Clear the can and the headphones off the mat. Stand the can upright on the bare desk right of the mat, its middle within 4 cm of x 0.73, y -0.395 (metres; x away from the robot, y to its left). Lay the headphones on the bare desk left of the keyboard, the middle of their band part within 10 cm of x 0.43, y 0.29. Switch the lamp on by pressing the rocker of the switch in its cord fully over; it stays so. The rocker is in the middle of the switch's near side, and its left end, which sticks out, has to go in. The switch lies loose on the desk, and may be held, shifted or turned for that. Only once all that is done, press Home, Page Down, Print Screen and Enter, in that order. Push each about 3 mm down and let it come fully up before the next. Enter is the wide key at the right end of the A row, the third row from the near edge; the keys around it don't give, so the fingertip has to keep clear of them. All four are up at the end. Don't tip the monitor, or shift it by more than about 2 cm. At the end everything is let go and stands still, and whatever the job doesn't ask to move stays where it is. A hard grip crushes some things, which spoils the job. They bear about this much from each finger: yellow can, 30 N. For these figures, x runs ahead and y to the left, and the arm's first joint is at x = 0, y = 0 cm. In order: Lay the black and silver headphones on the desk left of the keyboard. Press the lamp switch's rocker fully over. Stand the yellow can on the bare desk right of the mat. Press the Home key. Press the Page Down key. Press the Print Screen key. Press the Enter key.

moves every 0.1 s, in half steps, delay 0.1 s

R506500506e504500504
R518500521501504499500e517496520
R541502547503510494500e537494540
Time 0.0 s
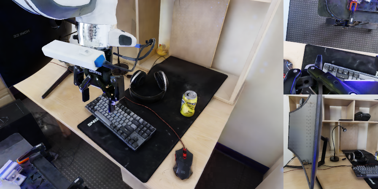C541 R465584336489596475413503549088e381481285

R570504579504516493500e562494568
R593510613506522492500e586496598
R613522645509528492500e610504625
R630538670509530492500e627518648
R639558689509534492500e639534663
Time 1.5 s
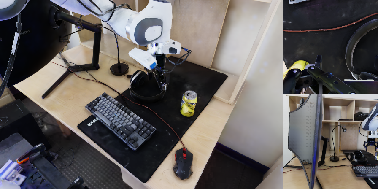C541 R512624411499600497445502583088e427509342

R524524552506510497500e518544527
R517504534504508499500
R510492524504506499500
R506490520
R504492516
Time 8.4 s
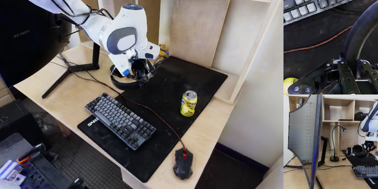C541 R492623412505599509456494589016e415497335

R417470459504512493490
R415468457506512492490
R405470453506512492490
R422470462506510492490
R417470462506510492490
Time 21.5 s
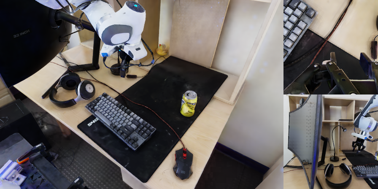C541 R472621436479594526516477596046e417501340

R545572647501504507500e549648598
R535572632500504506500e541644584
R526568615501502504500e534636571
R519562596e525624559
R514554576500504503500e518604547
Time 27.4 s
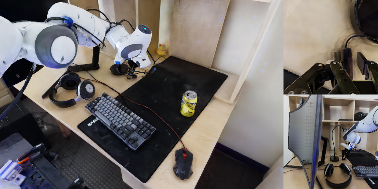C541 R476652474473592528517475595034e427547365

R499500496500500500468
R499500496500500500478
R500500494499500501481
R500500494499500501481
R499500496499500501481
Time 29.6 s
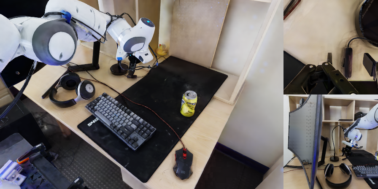C541 R476645470469592523507478597057e428544363

R517428506506480497522
R508476514506490497513
R501504518503494497500
R501506518
R504504518
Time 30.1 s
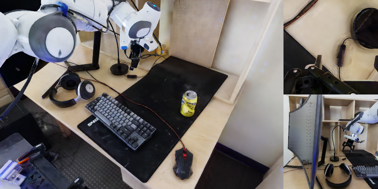C541 R478629467466592519493477597088e430540360

R507502518
R508498517
R506494514
R504494510
R504494504
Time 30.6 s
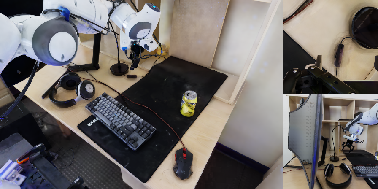C541 R479630469466592520492476597088e430543361

R503498500
hold
R501502496
R501502496
hold
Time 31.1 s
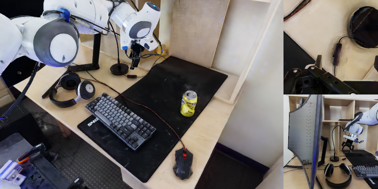C541 R479629470466592520492475597088e430544361

hold
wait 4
R500498497e499492499
R507496496503498500500e501488496
R518494490506494497500e506482492
R531490483510490496500e509476486
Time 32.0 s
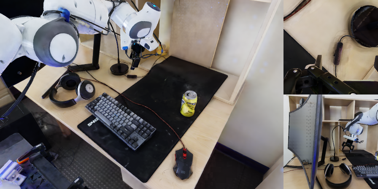C541 R480629469467592520491476597088e431544361

R547486476516486493500e511466480
R564480468520482489500e516456473
R571474461524478487500e517444466
R574468452526476486500e519434462
R577464444527474485500e517428458
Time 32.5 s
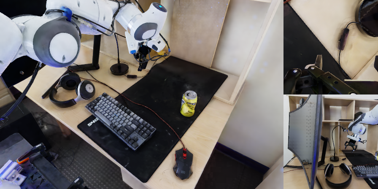C541 R491628465471593524481470593088e433542359

R578462437528472483500e516422453
R578462428531470480500e513418448
R579462421531468477500e510414445
R578462411528466475500e509412441
R578460403527466470500e504412439
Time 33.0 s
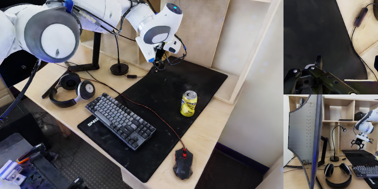C541 R509624453479592533460461583088e437533351

R574460396526466469500e502412436
R570460391523464466500e497412435
R565462384520464463500e493412434
R558462380519466462500e490414433
R551464379516466462500e485416433
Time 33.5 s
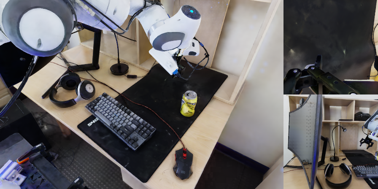C541 R528619433491591540435464567088e440523342

R543466379513468462500e482420436
R536466380510468462500e479424436
R529468381507470465500e476428439
R522470386504472465500e475432443
R516472394503474466500e472438446
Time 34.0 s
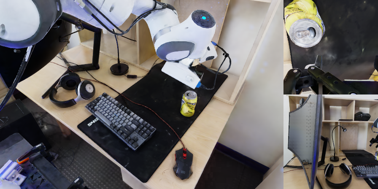C541 R540615413502590543419477553088e440514333

R510474402503476469500e472442452
R503476412502478470500e472448455
R499478422500480475500e472454460
R495480435500484477500e475458466
R492482452501488482500e477466472
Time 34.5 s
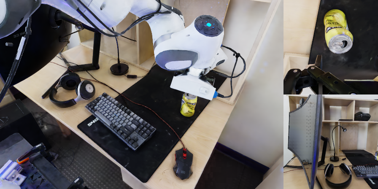C541 R547613393513590542409494540088e438507325

R489484469503490486500e479472479
R487486484504494490500e483478483
R486488494504496493500
R487488499504498493500
R489488500504498493500
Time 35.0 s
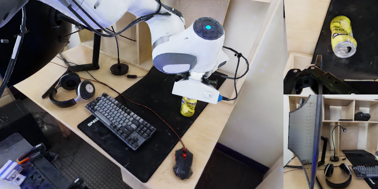C541 R547612388515589542407498537088e436505323

R489488500504498496500
R489490500
R493492499
R497494497
hold
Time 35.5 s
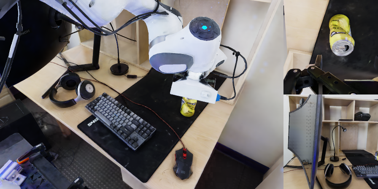C541 R545610388516588544407500536088e435503322

hold
R501504501
R503504503
R503502503
R504502501
R504502501
R504502501
R504502501
R508520511500486500500
R511540520500472500500
R515556530500460500500
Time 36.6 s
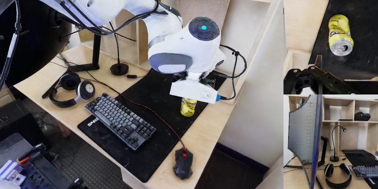C541 R545611388516588544406500533088e436504322

R521568535501454501500
R525572537501458501500
R527572538501466501500
R524552530500478500500
R520546528499486501500
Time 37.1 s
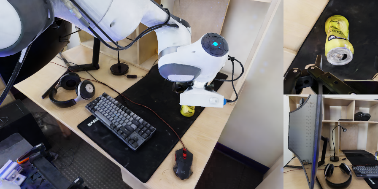C541 R545621392506588547401501513088e442511323

R515540527499492501500
R513536524499494501500
R511528517497494503500
R511528514
R510526513
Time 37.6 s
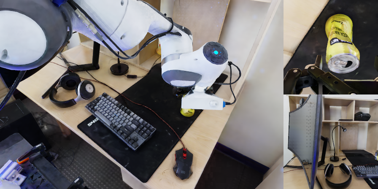C541 R547628397504588548400500508088e447518325

R508526514
R506526514
R507526513
R507526513
R508522511
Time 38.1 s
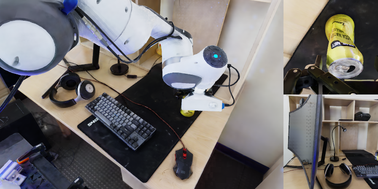C541 R547631398503588548400499508088e448520326

R508518511
R508514509
R508510506
R507508504
R507508504
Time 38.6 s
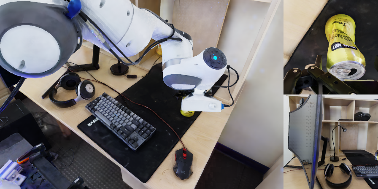C541 R548633399503588548400499508088e449522327

R506508503
R503508500
R501504499
hold
hold
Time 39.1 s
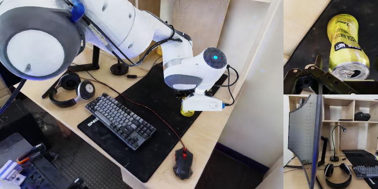C541 R548634400503588547400500505088e450523327

R499498496
hold
hold
hold
hold
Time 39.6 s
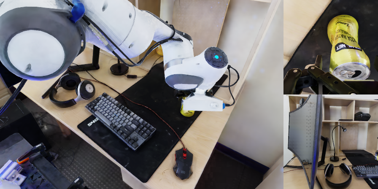C541 R549634400503588547400500506088e450524327

hold
hold
R497498500500500500467
R497498500500500500467
R497498500500500500471
R497498500500500500481
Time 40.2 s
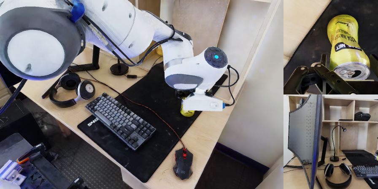C541 R549634400503588547400500506070e450524327

R499498499500500500491
hold
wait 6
R501452496
R506406494
R526408486500516500500
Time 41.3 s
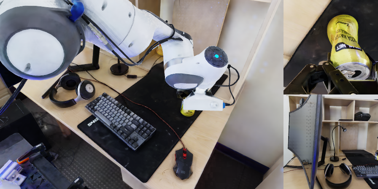C541 R549632400503588547400500506056e449523327

R541426479500530500500
R555466470500542500500
R565500466500548500500
R571516469500548500500
R569520476501544499500
